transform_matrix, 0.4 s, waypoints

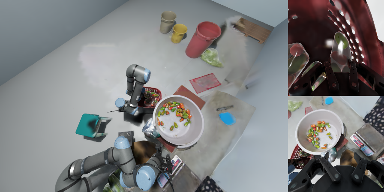R 371 -268 904, 45 -1 -89, 0 -100 0, 88. L 223 405 321, -16 10 -98, -71 68 18, 56. Camera 256 -32 1633, 2 30 -95, 100 -9 0
right matrix: 0.895 -0.005 0.447 0.371 -0.003 -1.000 -0.006 -0.268 0.447 0.004 -0.895 0.904; gripper: 0.088
left matrix: -0.690 -0.707 -0.156 0.223 -0.723 0.683 0.100 0.405 0.035 0.182 -0.983 0.321; gripper: 0.056

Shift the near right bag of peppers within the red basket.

left matrix: -0.690 -0.707 -0.156 0.221 -0.723 0.684 0.099 0.405 0.037 0.181 -0.983 0.300; gripper: 0.016
